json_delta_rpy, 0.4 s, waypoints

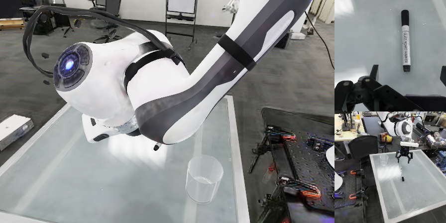R 570 58 74, -15 -56 -82, -97 26 0, 88. Camera 452 464 467, 15 -79 -60, -98 -20 3

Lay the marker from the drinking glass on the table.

{"arm": {"position": {"x": -4.8, "y": 9.2, "z": 32.0}, "rotation": {"roll": 0.9, "pitch": 0.5, "yaw": 1.3}}}
